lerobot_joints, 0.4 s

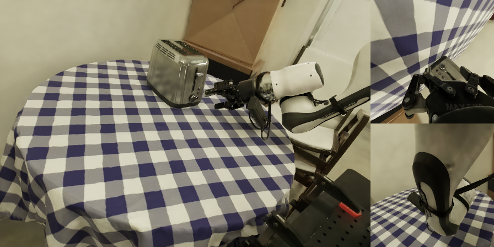R joints -69 76 37 -93 -127 203 94, 617 -137 72, 68 44 -59, 8 75 66, 88. Camera 177 417 426, 57 -60 -56, -60 -77 22
{"j1.pos": -68.8, "j2.pos": 75.6, "j3.pos": 36.8, "j4.pos": -93.4, "j5.pos": -127.2, "j6.pos": 203.0, "j7.pos": 93.7, "grip.pos": 100}

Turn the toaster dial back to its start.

{"j1.pos": -70.5, "j2.pos": 72.5, "j3.pos": 37.8, "j4.pos": -97.7, "j5.pos": -127.1, "j6.pos": 200.2, "j7.pos": 94.0, "grip.pos": 100}
